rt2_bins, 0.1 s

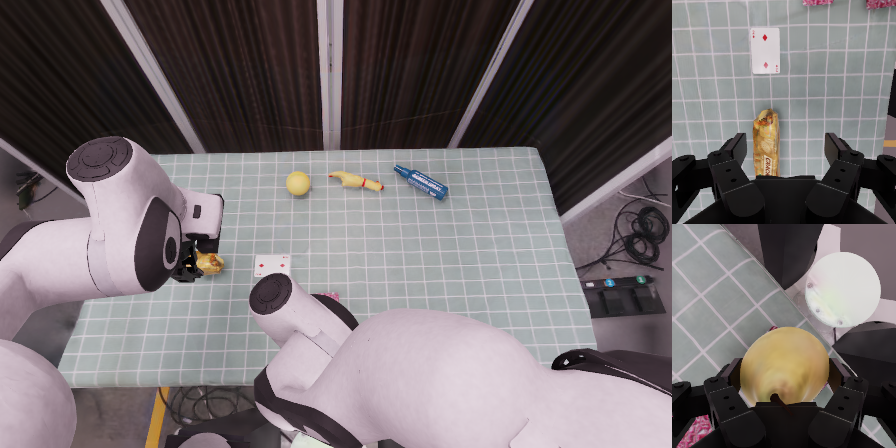R 239 39 40, -19 -20 -96, -81 58 4, 72. L 393 275 219, 0 0 -100, -100 -9 0, 70. Camera 189 -4 894, 39 4 -92, 9 -100 0

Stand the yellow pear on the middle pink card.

0 128 128 128 128 128 128 121 128 128 128 128 128 128 45
